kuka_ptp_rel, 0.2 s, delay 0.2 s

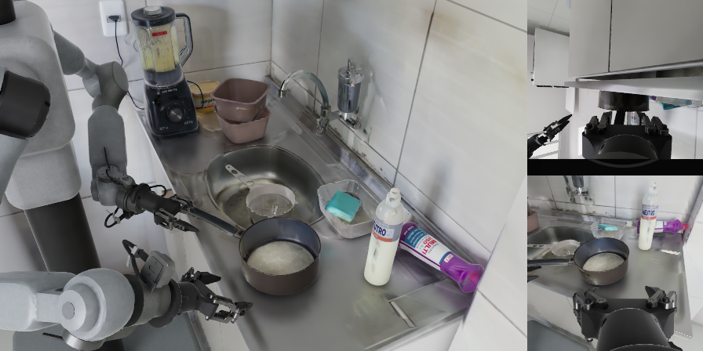R joints 83 -73 -85 116 3 -30 -80, 293 -456 129, 74 30 -60, 38 -93 0, 89. L joints 22 -62 85 -99 150 26 47, 311 -163 51, 63 -78 -8, 78 63 -5, 47. Camera 112 -1018 838, 32 74 -59, 92 -40 0

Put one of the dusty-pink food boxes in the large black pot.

L: PTP_REL {A1 0.04, A2 0.80, A3 0.31, A4 -0.21, A5 -0.32, A6 1.08, A7 -0.70}
L: GRIP(47.6)
